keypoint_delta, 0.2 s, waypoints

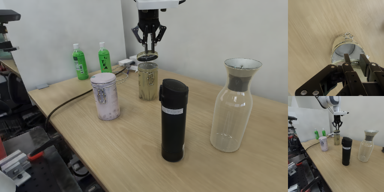R 14 161 702, -1 100 -3, -97 -1 -23, 23. Camera 392, -3 46 89, 100 6 0

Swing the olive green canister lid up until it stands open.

R495487529495492450539493458
